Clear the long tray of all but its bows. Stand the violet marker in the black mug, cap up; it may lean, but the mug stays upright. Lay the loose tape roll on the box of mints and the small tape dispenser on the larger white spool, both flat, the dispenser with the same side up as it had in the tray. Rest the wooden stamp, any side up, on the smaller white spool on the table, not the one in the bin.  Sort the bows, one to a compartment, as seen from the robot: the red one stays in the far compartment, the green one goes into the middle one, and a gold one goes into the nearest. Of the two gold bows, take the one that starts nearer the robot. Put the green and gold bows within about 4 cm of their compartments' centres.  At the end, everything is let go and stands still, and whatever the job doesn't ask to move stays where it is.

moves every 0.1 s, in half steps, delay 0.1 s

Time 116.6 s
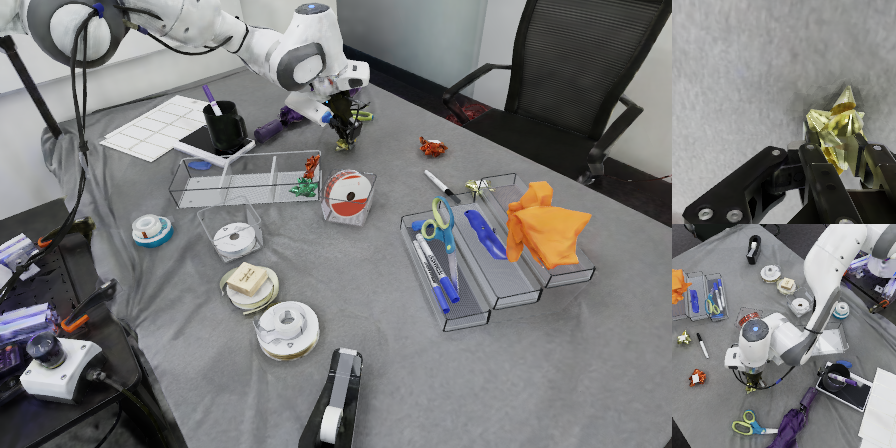C542 R497648491517598513439500579023e398541414

R498508498
R498510498
R498508498
R496496496
R492484494
R490454492
R486426490
R484394489
R484368487
R481364485
R477370481496500506490
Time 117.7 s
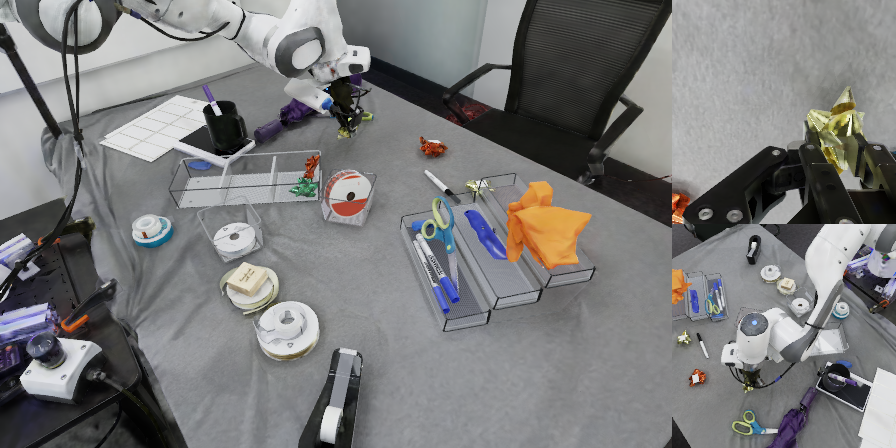C542 R498638492518597514439500579023e398536413

R473406479496500506490
R473440479496500506490
R473468479496502506490
R475482481496502506490
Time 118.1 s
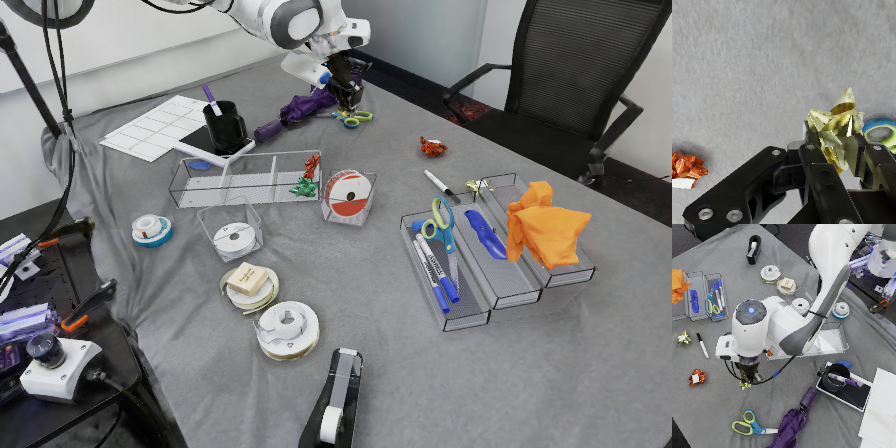C542 R498627491518597514439500579023e396528412

R479482483496502506490
R481478485
R482476487
R486480490
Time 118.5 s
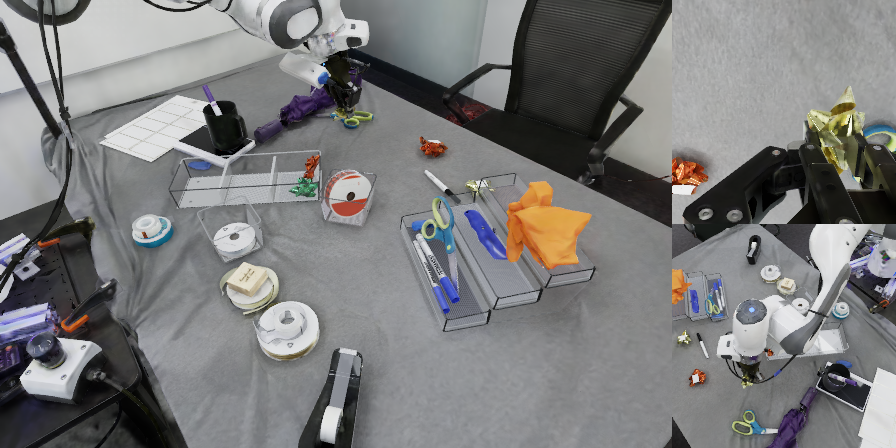C542 R496626490517598513438500579023e396526412

R490488492
R494498496
R498506498
R500508502
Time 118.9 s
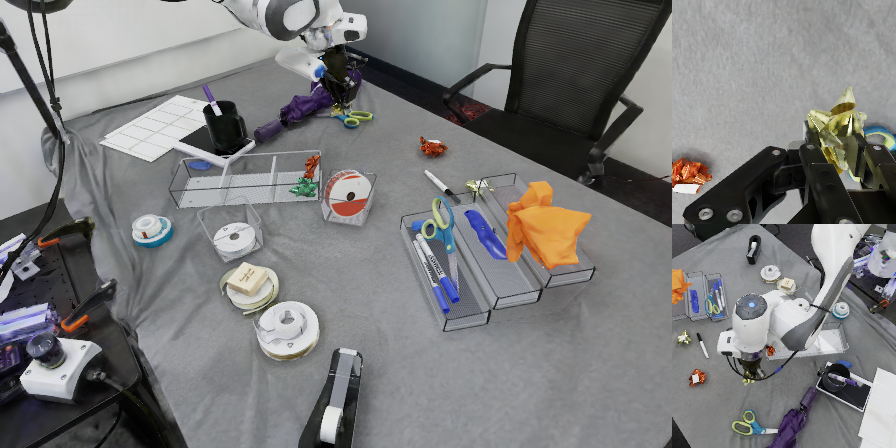C542 R495623489515598512439500579023e395523411

R504506504
R506502506
R506500506
R506500506
R506500506
R506500506
R506500506
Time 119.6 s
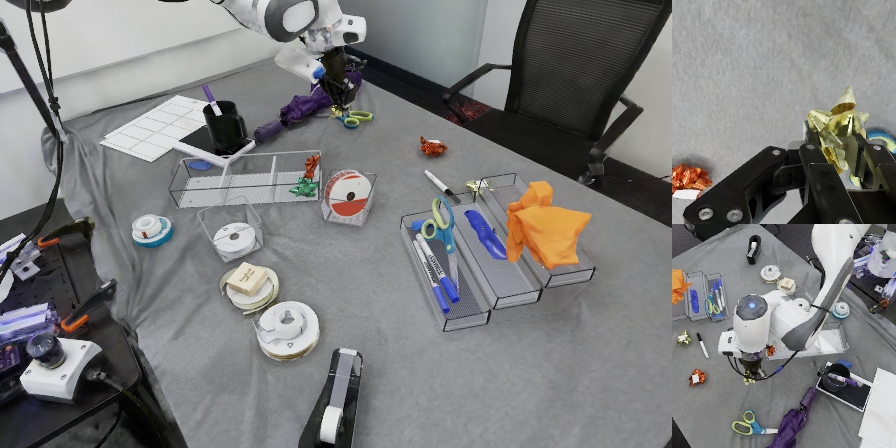C542 R494624489515598512439500579023e395523411

R504502504e500502502
R494502504e496494500
R476504501500498500490e490480500
R454506496498496502490e482464497
R430506489498496504490e472442493
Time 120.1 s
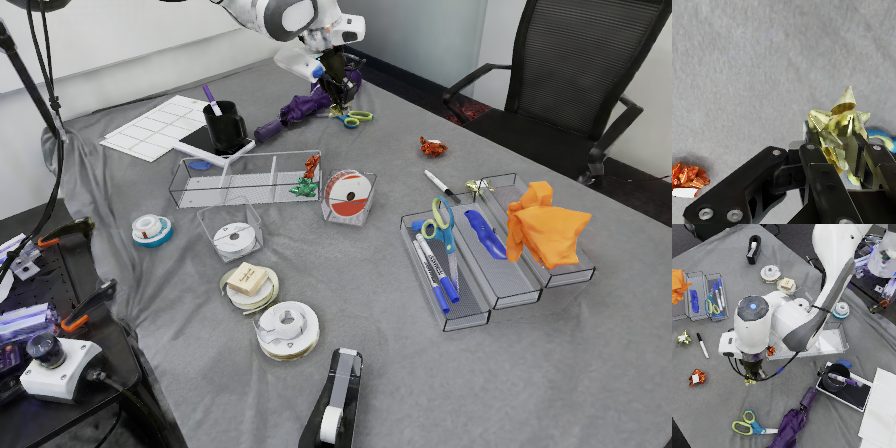C542 R493624489515598512439500579023e394522411

R405504479496496506490e462420489
R383498466496496506490e453402482
R364496453494496508490e443388476
R344494438494496510490e433380468
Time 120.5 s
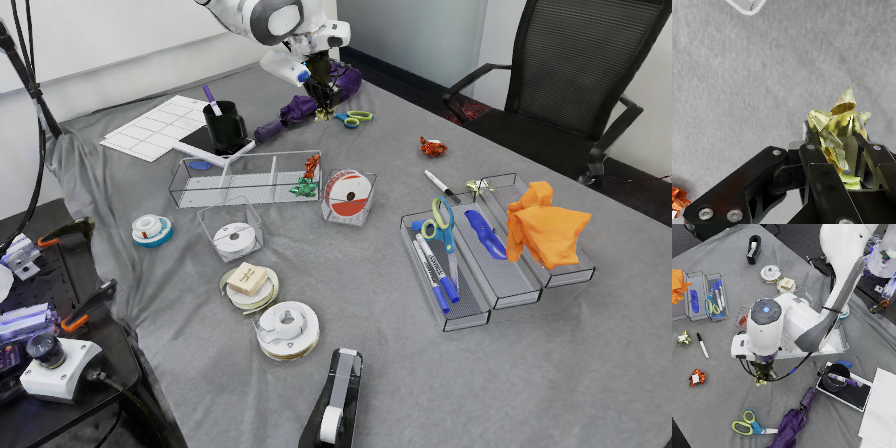C542 R483627489512599510437500578023e391516412

R329494426492494510490e425376461
R319494413492494510490e420374455
R311494403492494508490e414378447
R308494393494494508490e410382443
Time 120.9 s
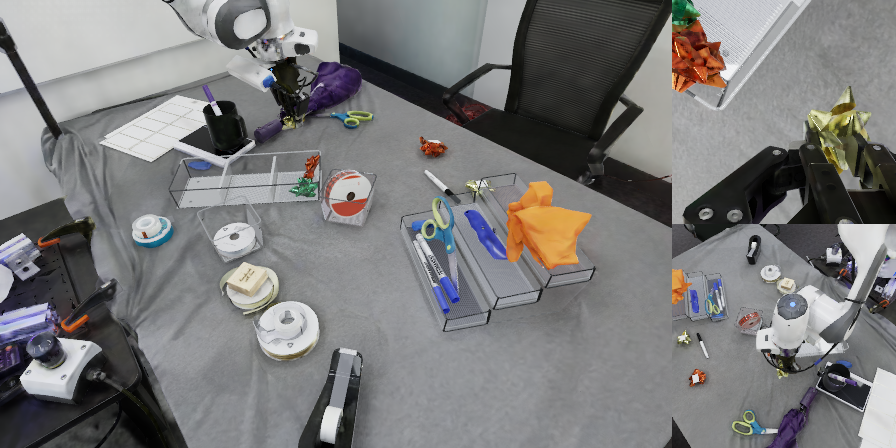C542 R462628483507600507436499577023e383503409

R308494385494494508490e408390437
R312494381494494506490e410398435
R320494381494494506490e412408433
R334494386494494504490e418420435
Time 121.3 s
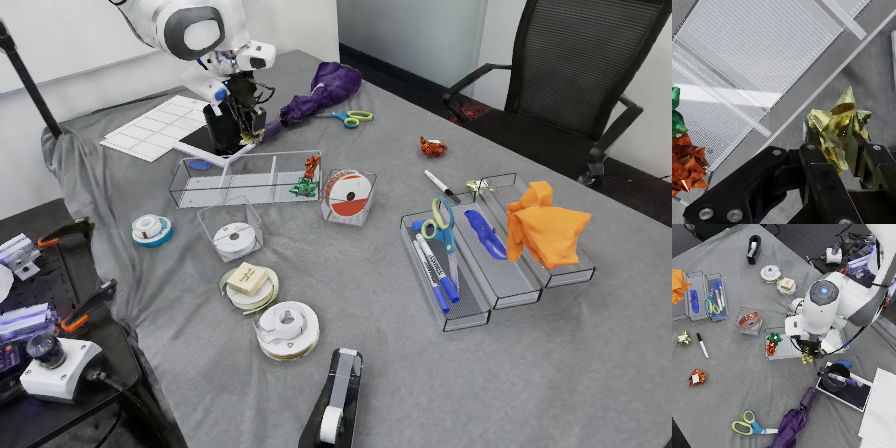C542 R438630470503600503434500575023e373491403

R352492395496494504490e424432437
R375490407498494502490e434442444
R401490424e444454450
R428488445500496500490e457466460
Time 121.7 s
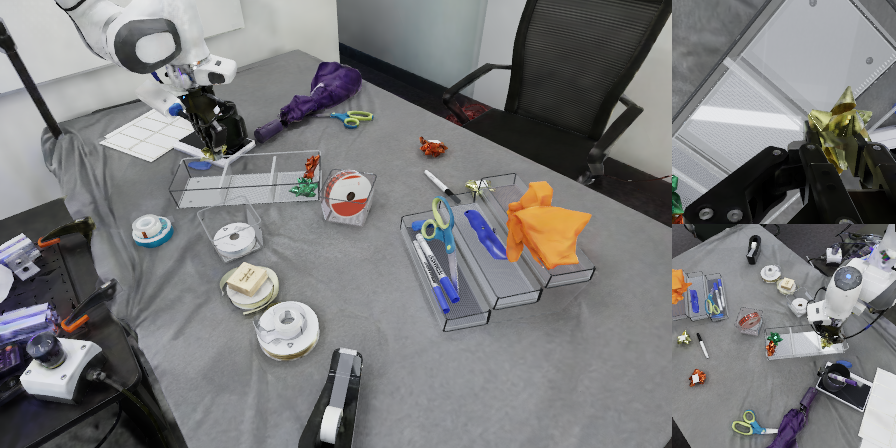C542 R419631456499600500433500574023e365483397

R453488464e469476471
R471488481
R480490489
R484492493
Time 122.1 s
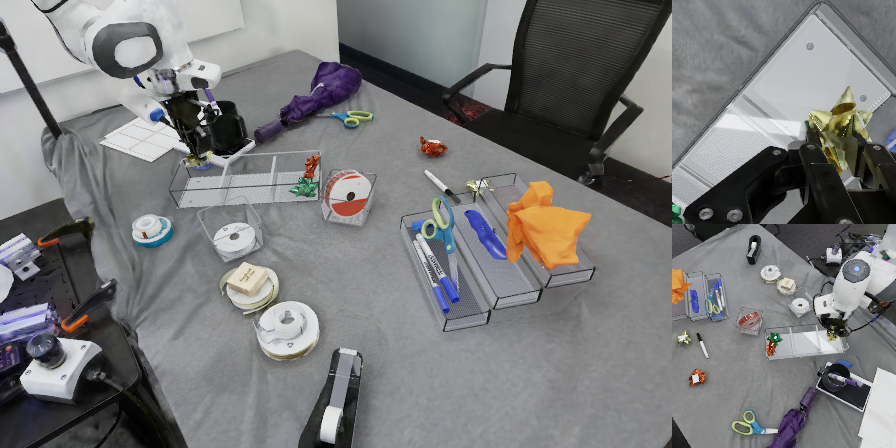C542 R414631452499600499433500574023e361480394

R484492495
R484492495
R486492495
R490494496
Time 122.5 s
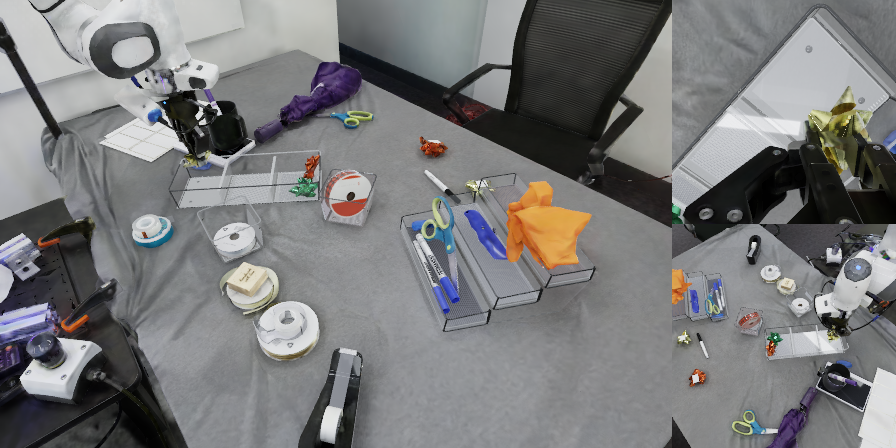C542 R413630451499600499432500574023e361480393

R494496498
hold
hold
hold
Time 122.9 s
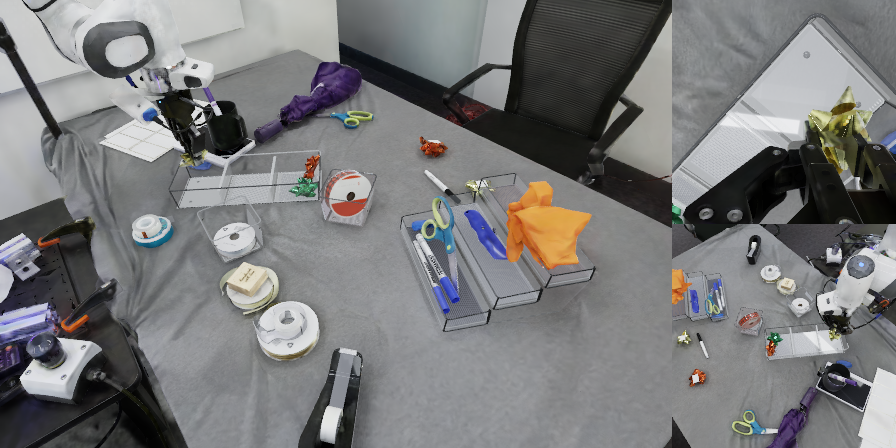C542 R412629450500600500432500573023e360479392

R502502502
R502502502
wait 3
R502502502
R504502502
R506520504
R508538504
R510558506
R510574508
R510576508
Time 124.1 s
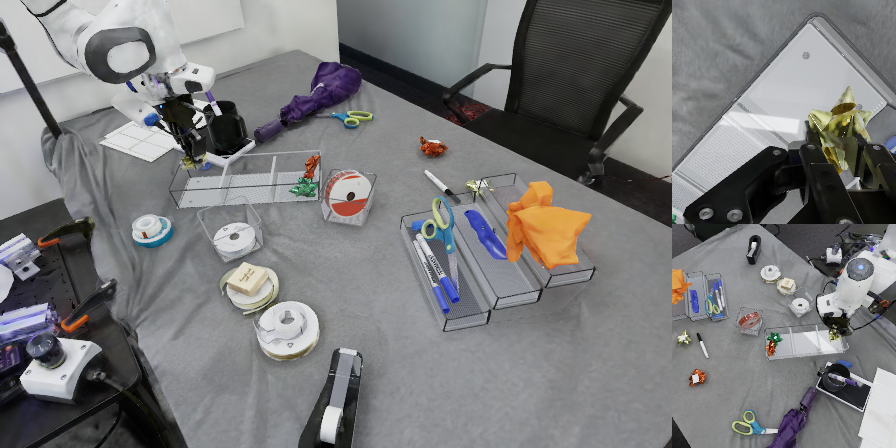C542 R411633451500600500432500573023e361480394

R510574508
R510562506
R508552506
R508540506
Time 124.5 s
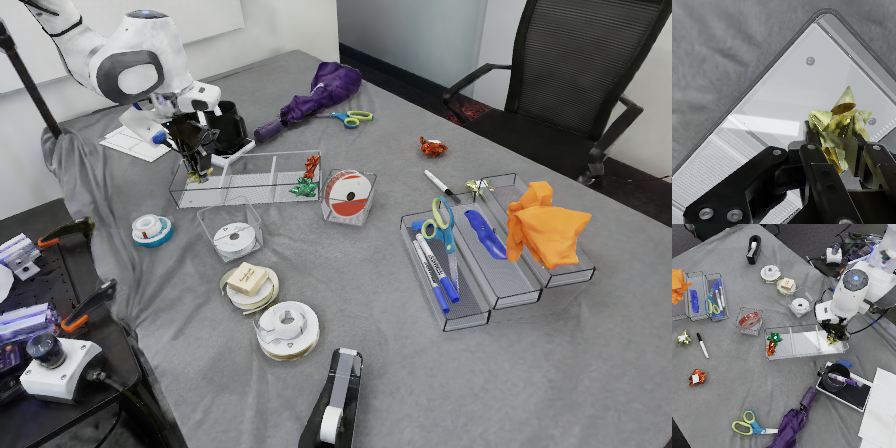C542 R412642451500600500432500573023e366485400

R508530506
R508522504
R508518504
R504512500500500500540
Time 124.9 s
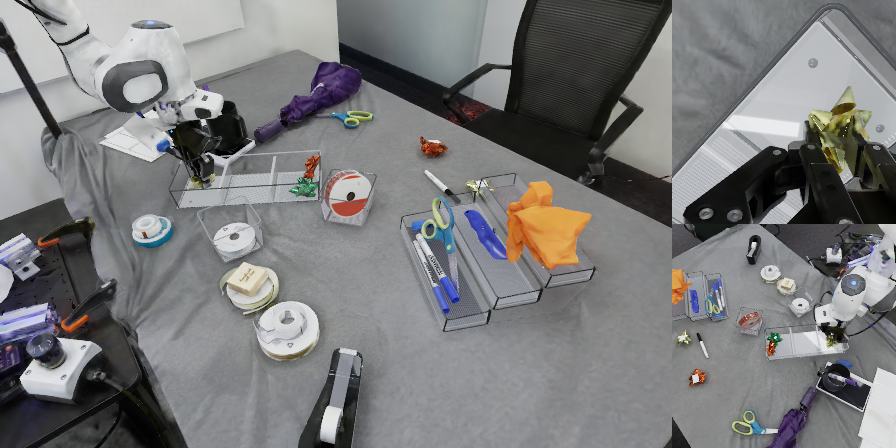C542 R412646451500600500432500573023e368488402

R500510498500500500540
R500508498500500500540
R500506498500500500540
R500506498500500500540
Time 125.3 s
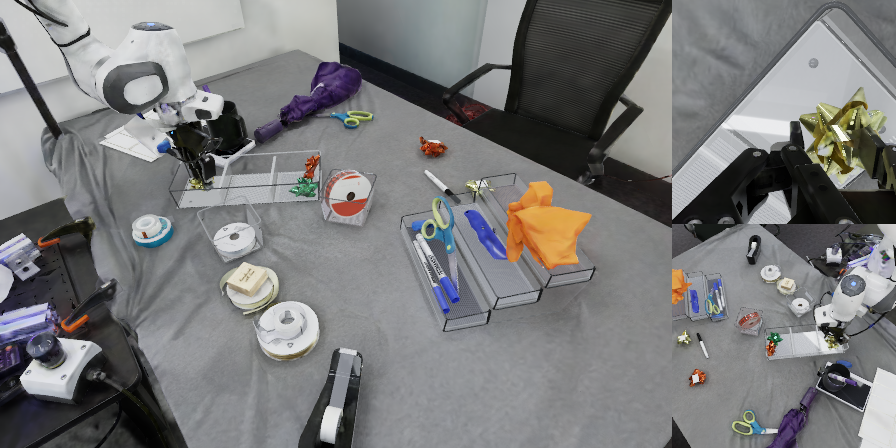C542 R412646451500600500432500573047e369488403

R500506498500500500532
R500492498500500500521
R500478498500500500512
R500446498
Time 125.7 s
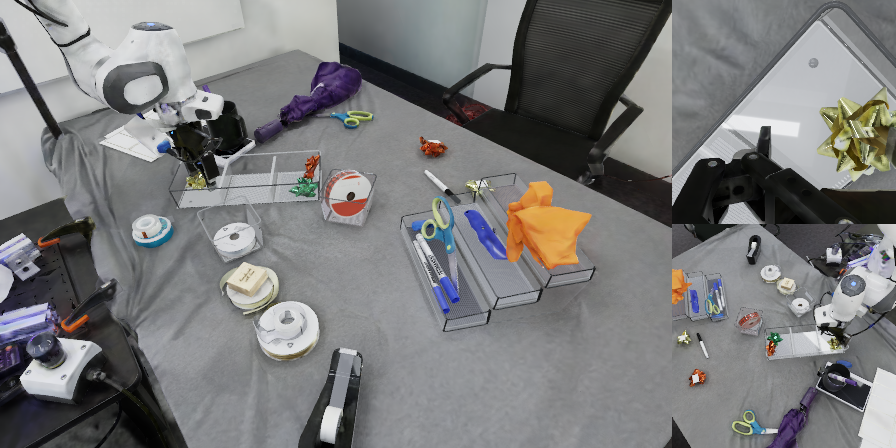C542 R412646451500600500432500573083e368488402

R500418496
R516402491498498502500
R531400483
R555424476496494504500
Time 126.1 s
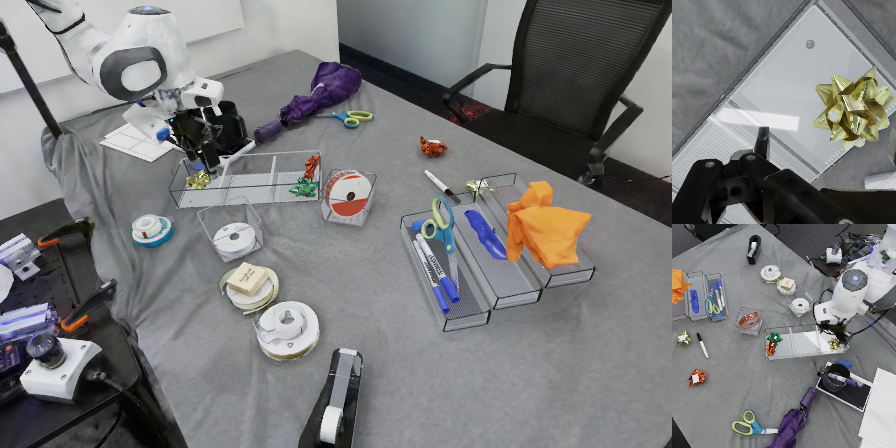C542 R414638453501600501432500573084e366485399

R577452475496494504500
R571478479496494504500
R577494481496494504476
R581502485496494504476
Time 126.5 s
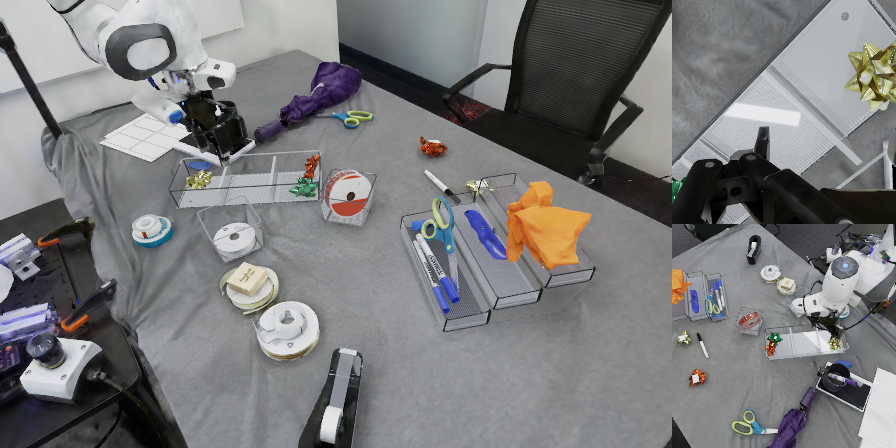C542 R424630450502600501430500571082e365482394

R570506491496496506480
R578508491496496506490
R586508491496494506500
R576508493496494506500
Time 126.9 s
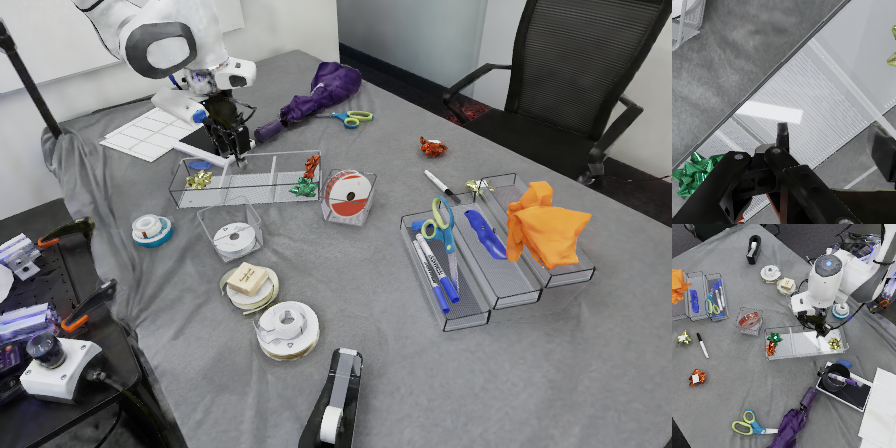C542 R435630449502600501428500569060e369484394

R582508493496494506500
R586508493496494506500
R576506495496496504500
R578506493496496504500
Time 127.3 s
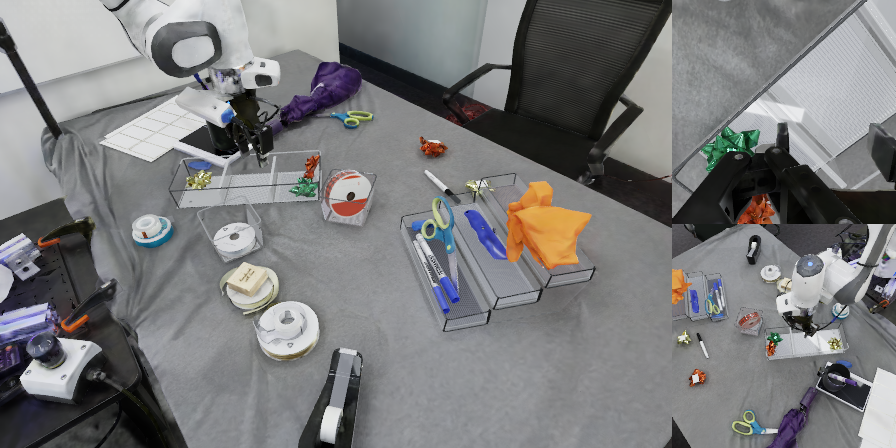C542 R447630448502600501426500567060e375487395

R574508493496496506500
R570506493496494506500
R564506494496496506500
R554506496498496506500
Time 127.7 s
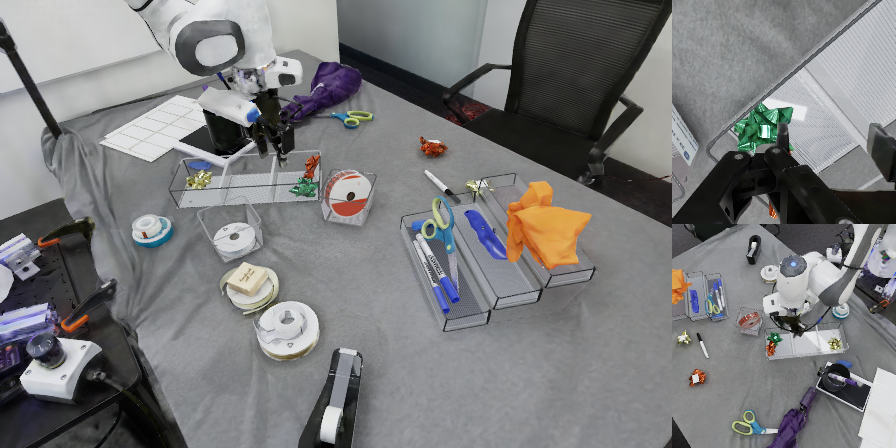C542 R457630447502600501425501566060e379491395

R542506498498496506500
R534506497498498506500
R526506497498498506500
R522504499
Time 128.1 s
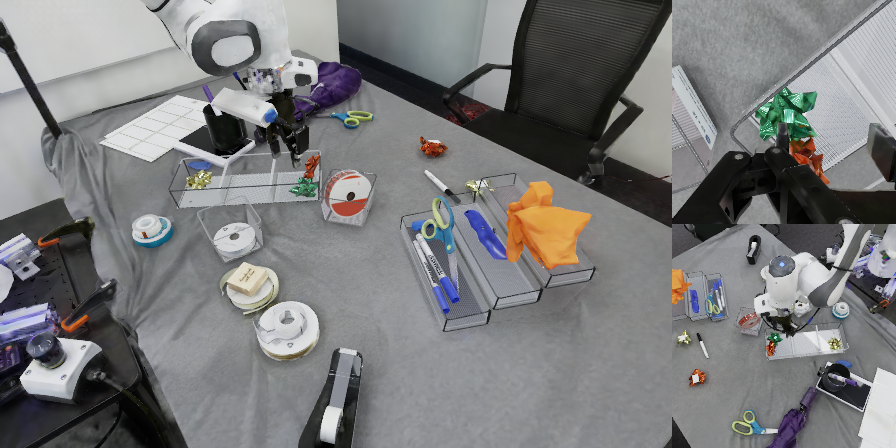C542 R463630446502600501424501564060e383494396

R520504499496498504500
R520504497
R520504497496498504500
R516504495496498506500
